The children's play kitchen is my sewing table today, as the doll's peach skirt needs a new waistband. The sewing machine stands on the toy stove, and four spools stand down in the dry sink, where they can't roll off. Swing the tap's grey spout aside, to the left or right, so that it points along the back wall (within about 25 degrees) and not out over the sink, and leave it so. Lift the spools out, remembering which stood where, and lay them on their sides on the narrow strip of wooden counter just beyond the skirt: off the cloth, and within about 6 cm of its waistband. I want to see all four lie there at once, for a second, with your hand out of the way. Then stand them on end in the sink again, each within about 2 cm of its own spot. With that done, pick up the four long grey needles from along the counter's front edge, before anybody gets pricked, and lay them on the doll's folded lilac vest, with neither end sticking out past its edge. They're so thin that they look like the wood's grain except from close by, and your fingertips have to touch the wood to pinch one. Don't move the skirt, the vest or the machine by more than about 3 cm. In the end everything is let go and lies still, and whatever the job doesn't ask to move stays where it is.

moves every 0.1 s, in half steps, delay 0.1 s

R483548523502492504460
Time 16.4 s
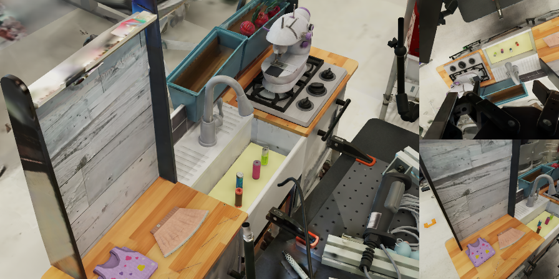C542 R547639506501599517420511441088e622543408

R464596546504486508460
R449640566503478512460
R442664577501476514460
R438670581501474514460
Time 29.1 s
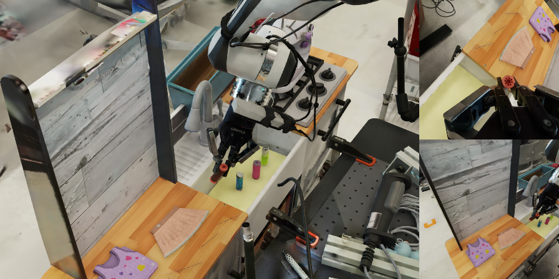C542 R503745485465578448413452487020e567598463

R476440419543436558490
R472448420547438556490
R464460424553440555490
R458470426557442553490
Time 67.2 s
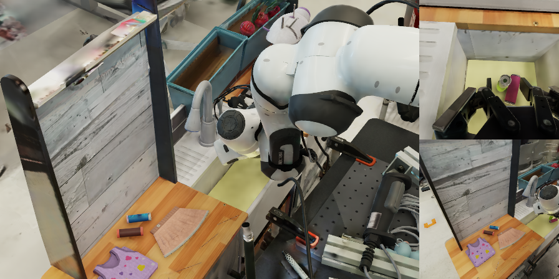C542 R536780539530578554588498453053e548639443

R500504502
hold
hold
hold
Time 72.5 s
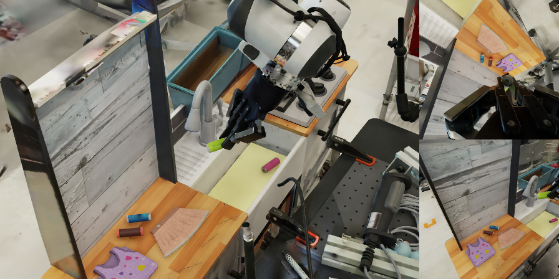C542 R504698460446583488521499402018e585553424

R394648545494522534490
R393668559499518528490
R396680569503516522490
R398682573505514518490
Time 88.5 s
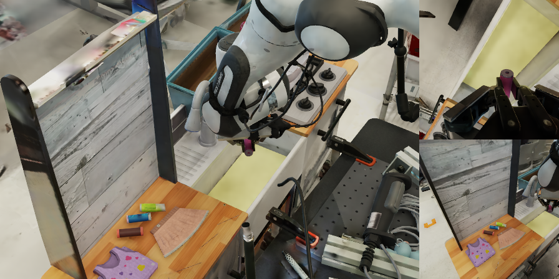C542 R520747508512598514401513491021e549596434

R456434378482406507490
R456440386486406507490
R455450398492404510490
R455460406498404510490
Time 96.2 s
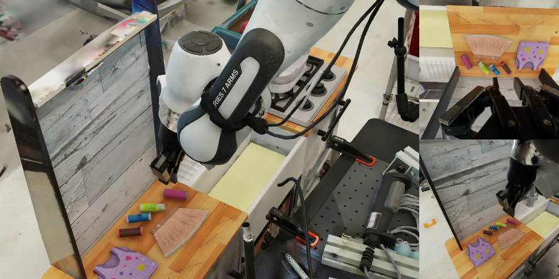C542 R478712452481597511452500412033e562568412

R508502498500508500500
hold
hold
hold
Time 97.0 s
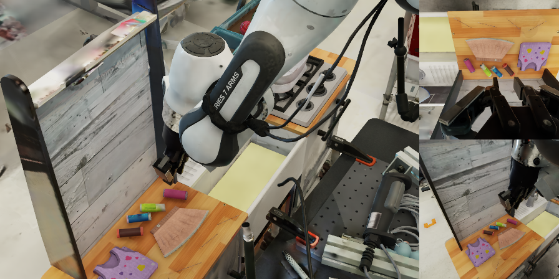C542 R480712452482598512448500414033e562568410

hold
hold
hold
hold
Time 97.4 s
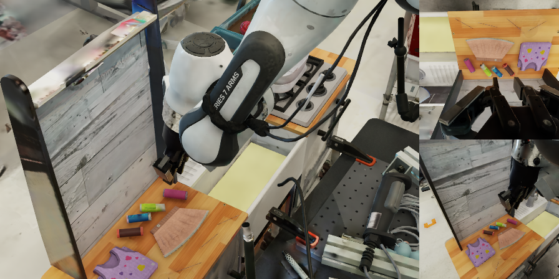C542 R480712452482598512448500414033e562568410

hold
hold
hold
hold
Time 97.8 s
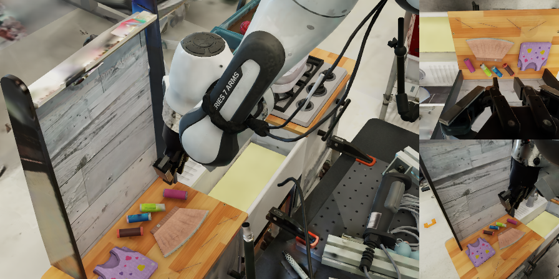C542 R480712452482598512448500414033e562568410

hold
hold
hold
hold
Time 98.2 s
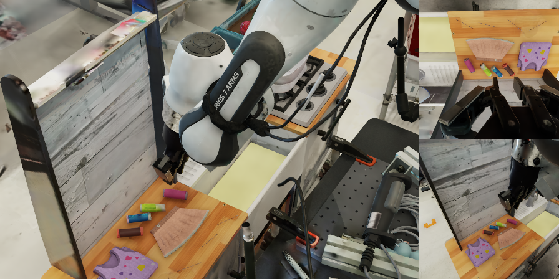C542 R480712452482598512448500414033e562568410

R500502502e500502504
R502506502498498500500e498502504
R508510506498498498500e496504506
R514516509496496496500e494506506
R519522511494496494500e492508508
R525528511492494494500e490510507
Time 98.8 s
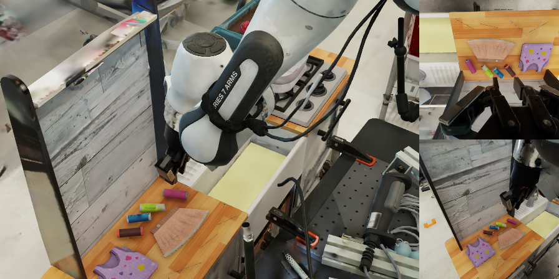C542 R481713453482598511448500414033e562568411

R532532510490494492500e488512507
R536536510486492491500e488514509
R538540508484492491500e486516509
R538542506482490491500e483518511
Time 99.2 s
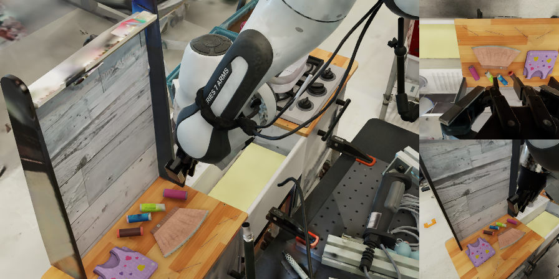C542 R486718455485599507450499413033e560570412

R536544506482490493500e481522511
R532544504480488495500e479524513
R526546501478488499500e479528513
R522546501478486503500e477530513
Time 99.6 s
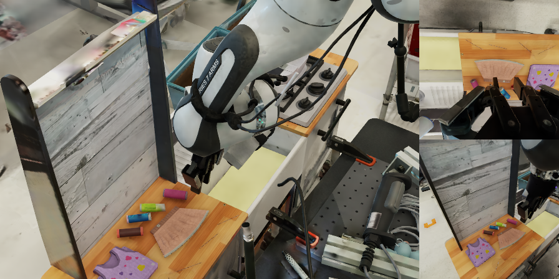C542 R494724456488599499453493412033e558572413

R516546501478486507500e475532513
R510546499479486511500e475534515
R502544496479486515500e475536515
R496544496481486519500e475536515
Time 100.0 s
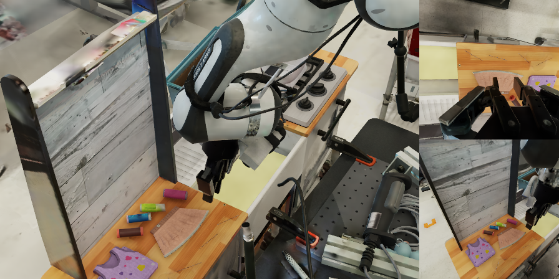C542 R500731455486598488458483411033e556575415

R488542497483486523500e475538517
R480540501485486527500e475538517
R474536505488486531500e477540517
R465532510492488536500e477540517
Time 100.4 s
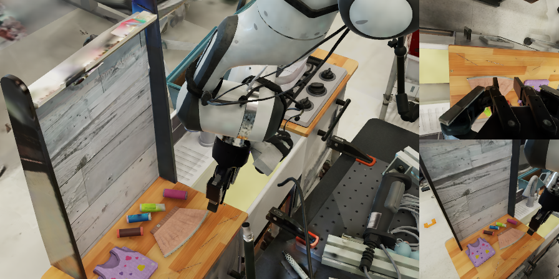C542 R501737453476595479465472411033e553579417

R459530516498488538500e479540517
R455526522502490540500e479540519
R450524530506490542500e481540519
R448520535512492543500e481540519
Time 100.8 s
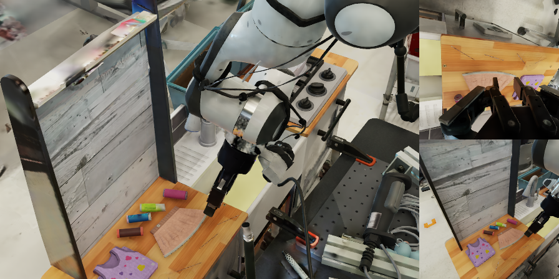C542 R498741454461589477474465410033e551584419

R448518545516492541500e483540517
R447514551520494541500e483538517
R447510555524496539500e485538515
R451508562528496537500e485536515
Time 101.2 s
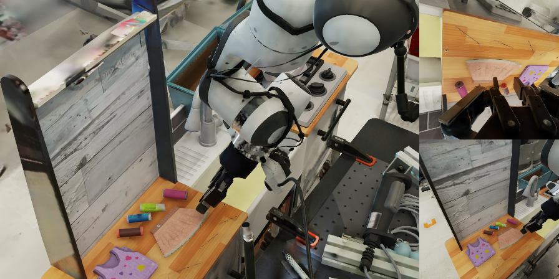C542 R493744459445581483482468407033e549588421

R455506564530498534500e487534515
R457502566530498532500e487534515
R461500566531498528500e489532513
R465498566531500526500e489530513
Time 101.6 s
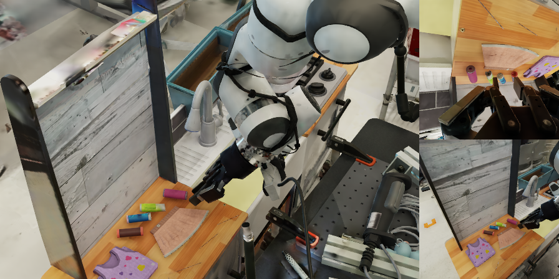C542 R489744467433574494486479403033e547592423

R467496562531500524500e491528512
R471496559529500519500e492526510
R473496553525500517500e494524510
R476496547521500515500e494522508
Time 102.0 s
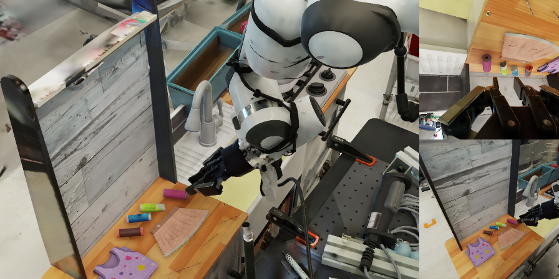C542 R486744475426567505485491401033e547594425

R478496539517500513500e494518508
R481496529514498509500e496516506
R483496521510498506500e496512504
R483496515508498506500
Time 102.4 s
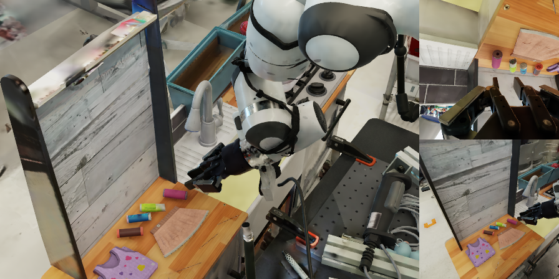C542 R486744479424564510485498401033e546596426

R483496513506498506500
R483496511504498506500
R483496511504498506500
R488498509
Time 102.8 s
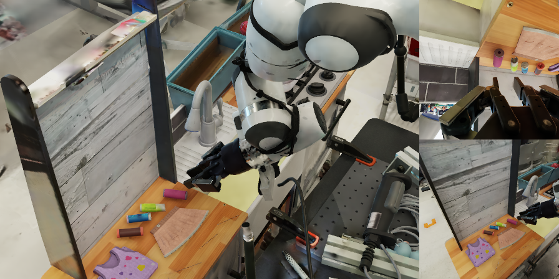C542 R485744480423563511485499401033e546596426

R492500508
R496502504
hold
hold
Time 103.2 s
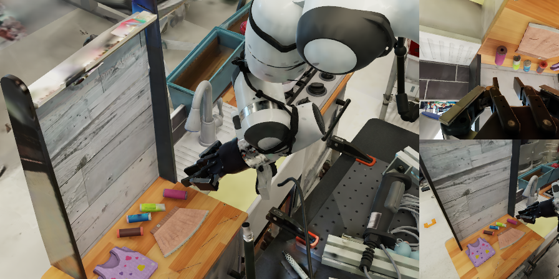C542 R484744481422562512485500401033e546597426

hold
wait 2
R494520500500500500506
R488544501500500500506
R482562503500500498505
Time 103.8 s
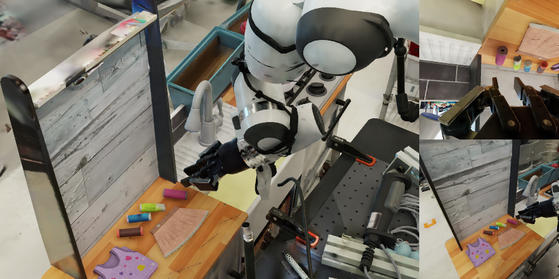C542 R483744481422561512485500401036e545599426

R478576501e475582485
R476572499e475580481
R476564497
R478552497
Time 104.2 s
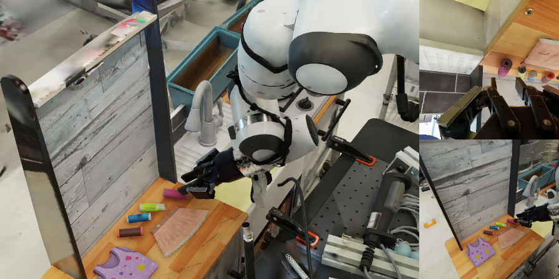C542 R481753482422561512485501401039e543606426

R478542499
R484526499
R490516500
R494508498496504500500
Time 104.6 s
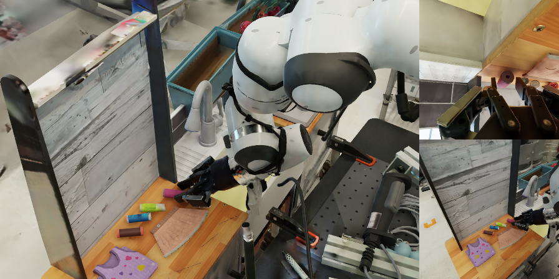C542 R479758482422561512486502401039e542613425

R496504498496504498500
R498502496496504498500
R498502496
R500504496
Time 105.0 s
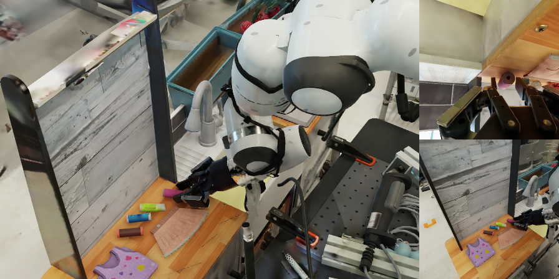C542 R478759482422561512485501401039e541614425

R502504498
R504504500
R504502502
hold
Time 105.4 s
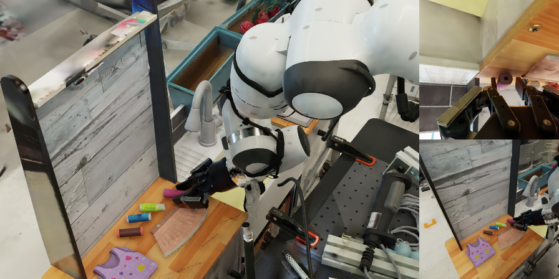C542 R478759482422562512485500401039e541614424

hold
hold
hold
hold
R500500500500500500461
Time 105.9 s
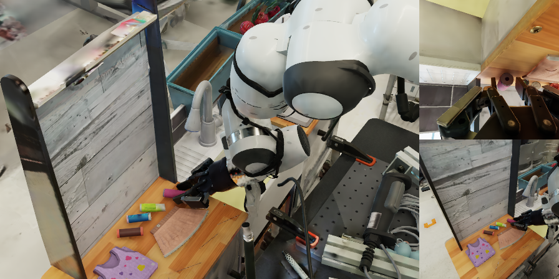C542 R478759482423562512484500401039e541614424

R500500500500500500461
R500500500500500500464
R500500500500500502474
R500500500498500502479
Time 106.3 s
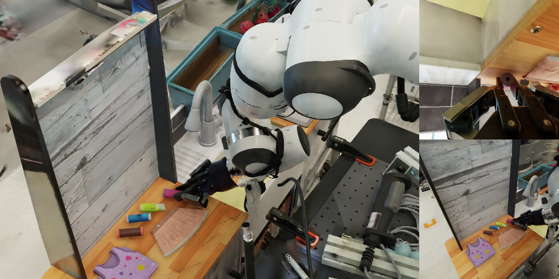C542 R478759482423562513484501401021e541614424

R500500500498500502479
R500500500500500500479
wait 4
R506470498
R512440497
R537400490
R565366481498498498490
R582338456499492490490e545328448
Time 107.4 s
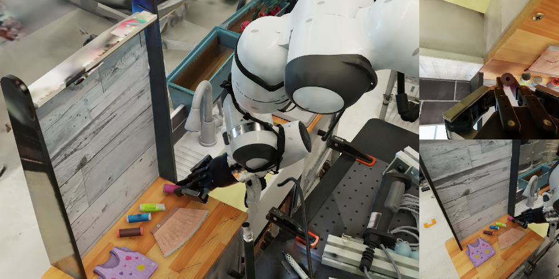C542 R479755483423562514483501401021e542609423

R591320434497490484490e565308433
R592310413495488480490
R593310399491490476490
R595310397491486472490
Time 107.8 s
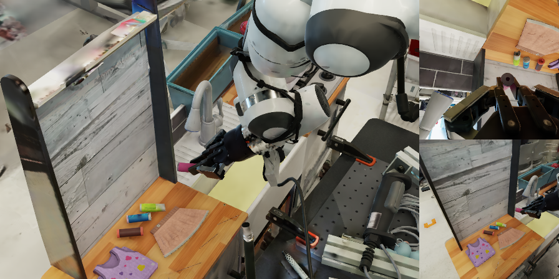C542 R489733480427568512487503401021e549588417

R599310403494484468490
R602326423498476460490
R579368442500478468490
R572392454502476468490
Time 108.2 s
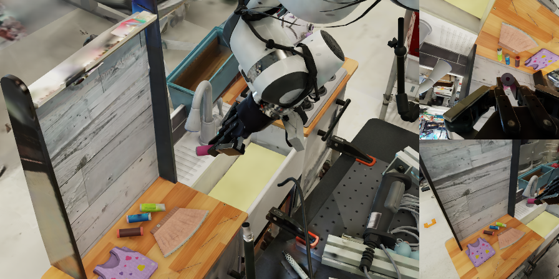C542 R500710472442581507495505400021e566565412

R562422463501478472490
R561444473504474466490
R551456477506474466490
R547462482508472466490
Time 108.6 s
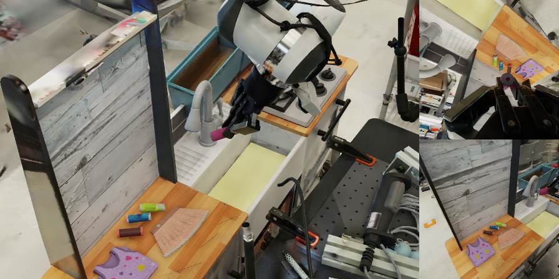C542 R507698471455589504508509401021e579554413

R547466484508472466490
R547474490510470462490
R546482492508474464490
R552486501510466454490
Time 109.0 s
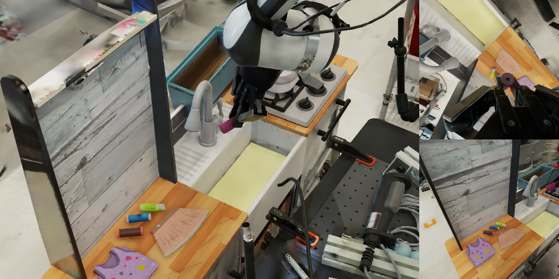C542 R511693474472596506524513404021e585551413

R560496511513456443490
R563502527517450433490
R560516549522448429490e419544430
R557530569528448425490e384570416
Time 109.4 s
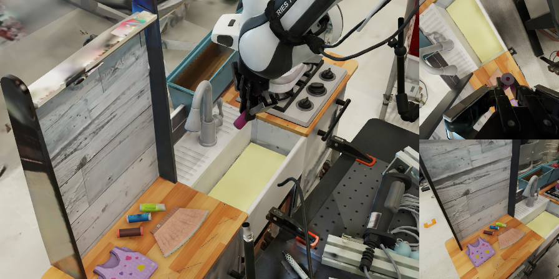C542 R518691476494599510548511413021e585551410

R558558591534446424490
R561582605538442422490
R559606609535450432490
R555624609531458439490
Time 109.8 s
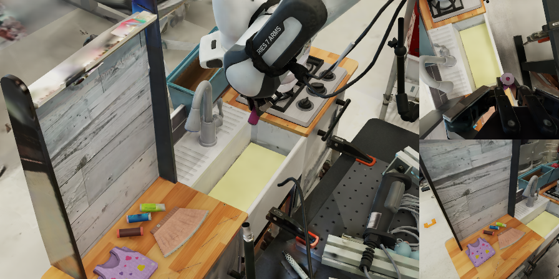C542 R524698487520594526571505430021e570561402

R545634606524468455490
R539636602520476469490
R531636594515482479490e409648527
R526632585511486487490e424644536
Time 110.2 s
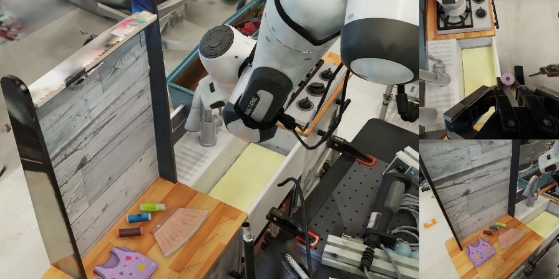C542 R530716501533585542580498441021e552582400

R518632577508488490490
R514632573508490494490
R512634571508492494490
R512636571506492496490
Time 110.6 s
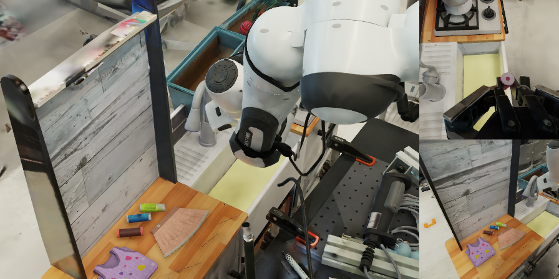C542 R533735512533581548583499445021e543601406

R505632566506494496490
R495630562506496498490
R479620551
R468614542
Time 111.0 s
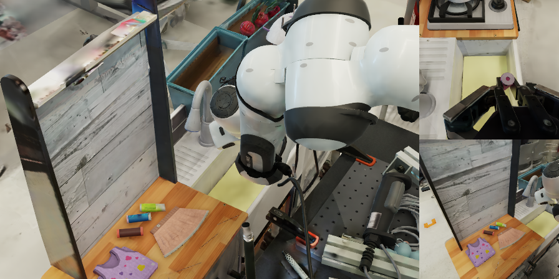C542 R534753521532579552585499448021e539619413

R466608532
R471604525
R485592515
R496582510
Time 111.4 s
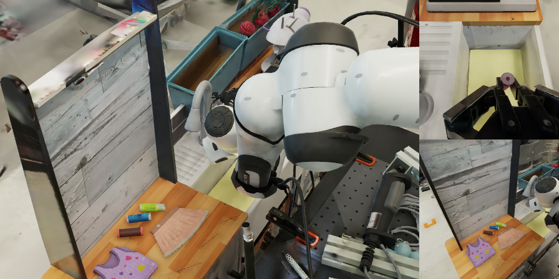C542 R529768525530579554587501450021e540634418

R502566504498506498490
R504552502498506498490
R506544502498506498490
R506538500498506496490
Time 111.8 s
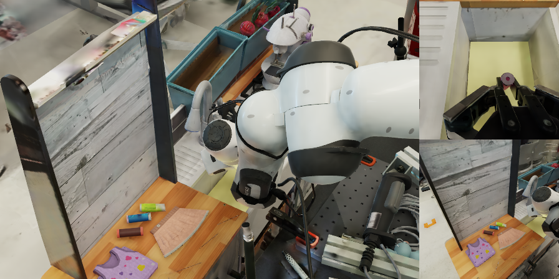C542 R528777526530579554587501451021e542642421

R508528500498508496490
R508520498498508498490
R510510500498508498490
R512506501498506498490
